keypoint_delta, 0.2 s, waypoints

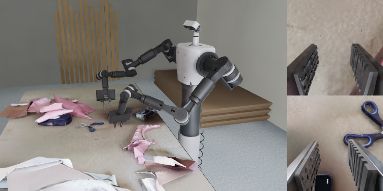R -287 758 1803, 8 81 -57, -99 -1 -15, 28. L -170 759 1503, -21 88 42, 90 0 44, 35. Camera 874, 0 34 94, 100 0 0

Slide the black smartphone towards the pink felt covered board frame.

R501507507498497496506497497 L500503499496499498504499502
